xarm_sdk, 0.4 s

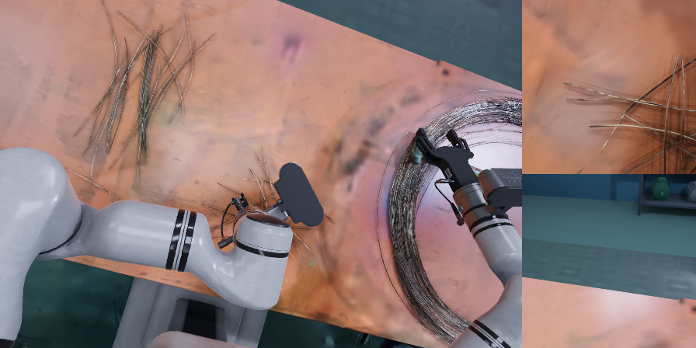R 516 -326 124, 77 21 -60, 27 -96 1, 62. L 256 -4 59, 5 -6 -100, -70 -71 0, 0. Camera 295 80 709, 7 -14 -99, 28 -95 15
right.set_servo_cartesian([515.6, -326.2, 124.1, 179.2, -53.4, 16.3])
right.set_gripper_position(850)
left.set_servo_cartesian([255.7, -4.2, 58.9, 179.7, -4.5, -44.7])
left.set_gripper_position(0)

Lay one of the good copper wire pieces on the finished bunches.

left.set_servo_cartesian([239.0, 14.8, 59.1, 179.9, -0.7, -43.4])
left.set_gripper_position(226)
